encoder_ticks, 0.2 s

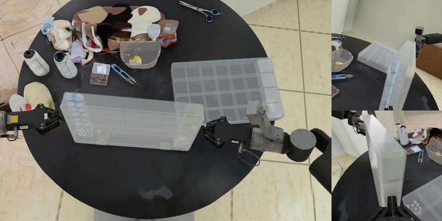R joints 4 80 -39 -106 65 -7 46, 329 -154 124, 23 92 -32, 91 -32 -25, 0. L joints -70 79 108 -90 -82 -8 -63, 359 214 136, 17 -95 -28, -87 -27 40, 0. Camera 151 0 857, 30 -8 -95, -2 -100 7
2094,2963,1600,847,2789,1963,2572,0,1250,2952,3273,1019,1119,1953,1334,0

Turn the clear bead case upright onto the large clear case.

2095,3010,1618,797,2916,2018,2551,0,1213,2970,3251,978,1066,2079,1336,0
